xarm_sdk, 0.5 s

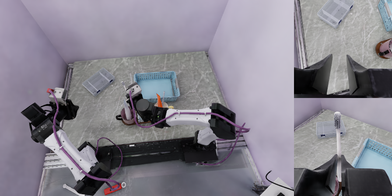R 256 69 250, 87 49 -10, 50 -87 5, 9. L 207 347 261, 85 -21 -48, -23 -97 2, 34. Camera -148 -1 940, 47 -3 -88, -10 -100 -2
right.set_servo_cartesian([255.8, 68.7, 250.2, 155.2, -83.5, 54.5])
right.set_gripper_position(86)
left.set_servo_cartesian([207.3, 347.3, 260.6, 178.0, -61.5, -11.8])
left.set_gripper_position(324)

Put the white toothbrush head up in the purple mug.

right.set_servo_cartesian([229.3, 90.1, 251.8, 175.5, -87.1, 35.2])
right.set_gripper_position(0)
left.set_servo_cartesian([207.3, 347.3, 260.6, 177.8, -61.4, -11.6])
left.set_gripper_position(327)
